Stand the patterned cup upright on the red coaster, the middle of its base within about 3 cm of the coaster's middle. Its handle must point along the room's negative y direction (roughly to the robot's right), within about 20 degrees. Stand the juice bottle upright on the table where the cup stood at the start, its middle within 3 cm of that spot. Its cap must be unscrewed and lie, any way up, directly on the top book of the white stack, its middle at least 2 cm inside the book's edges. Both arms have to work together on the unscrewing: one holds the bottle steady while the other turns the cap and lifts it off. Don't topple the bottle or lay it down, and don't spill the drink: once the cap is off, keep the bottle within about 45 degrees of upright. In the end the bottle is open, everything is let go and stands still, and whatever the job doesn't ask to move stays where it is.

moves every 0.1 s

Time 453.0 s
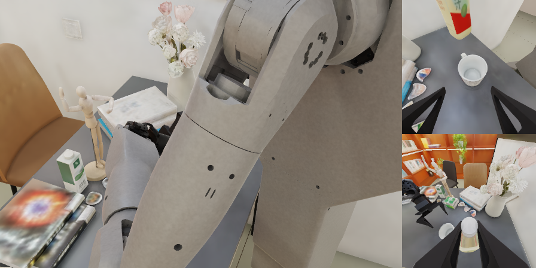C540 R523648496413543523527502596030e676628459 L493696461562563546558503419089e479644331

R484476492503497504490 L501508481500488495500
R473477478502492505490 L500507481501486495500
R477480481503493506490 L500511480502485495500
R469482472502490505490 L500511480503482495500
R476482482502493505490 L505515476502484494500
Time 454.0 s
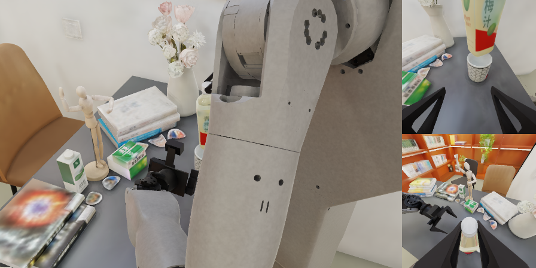C540 R503646471410543497498502600030e659639469 L489699448533542585593503463089e506641305

R475481481501492506490 L505515480504484496500
R465482469501488506490 L504517477505480496500
R475483480501492506490 L504516481504484497500
R468487472501489505490e465514510 L503519477506479497500
R463491466501487506490 L503523471509474497500
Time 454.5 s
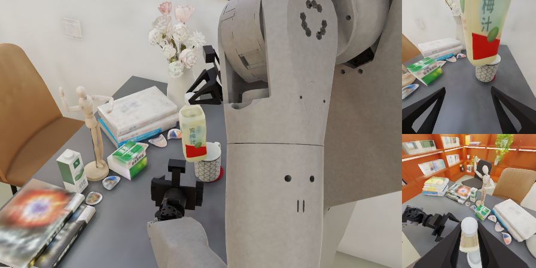C540 R493647460411543483483502598030e648644473 L488701441508529595599503490089e523639299

R463505467501489505490 L501523471509473498500
R468513475500494506490 L511525473506479497500
R479527488501501506490 L509518483503486498500
R487539494500505504490 L503513488501490499500
R493537498500506504490 L501507495500496501500
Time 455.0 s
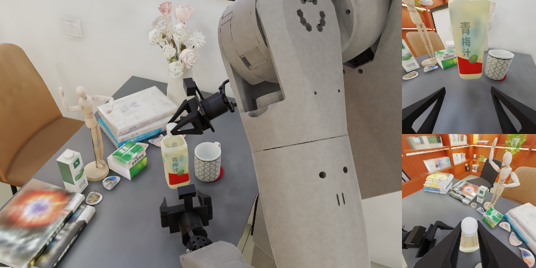C540 R481665449412542478476500597030e637649470 L487707431475516595597499526089e545637301

R495532496499504504490 L501507495
R496518497499502504490 L504507497e495498496
R494506498499502505490 L504507497e494498496
R496502501500501503490 L504507496
R497501501 L502505498
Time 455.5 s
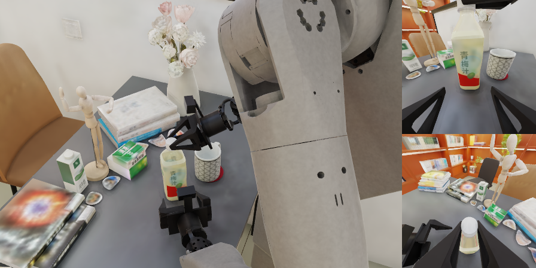C540 R480674447410539480479501598030e638651465 L487708430474517595597500526089e544637300

R498498502 L502503499
R498498502 L501502499
R499498502
R499498501
R499498502
R498498502
R499498501
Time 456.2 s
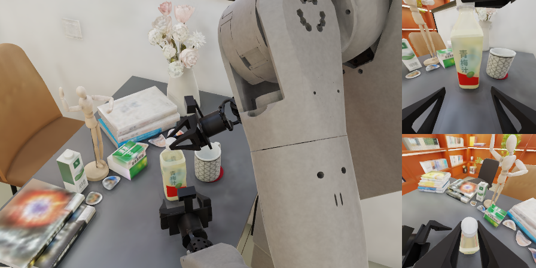C540 R480674447410538480479501598030e638651465 L487708430474517595596500526089e544637300

hold
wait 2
L499501504
L498502508
L494502518
L491501527
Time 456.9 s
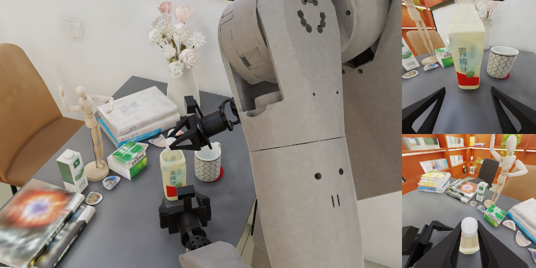C540 R480674447410538480479501598030e638651465 L486710433475519595597500526089e543639303

L489500536
L488499540
L489498534
L490497528
L493498518
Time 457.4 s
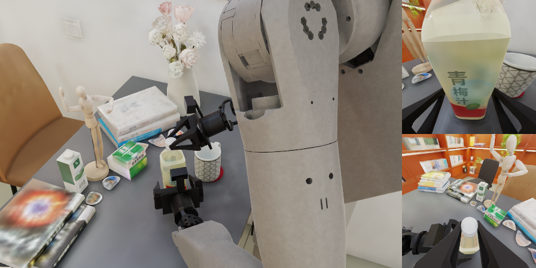C540 R480674447410538480479501598030e638651465 L481710449474517595597501526089e540646313

L497500511
L499499505501499500460
L500499502500500500460
L501500501500500500460
L500499501500500500460
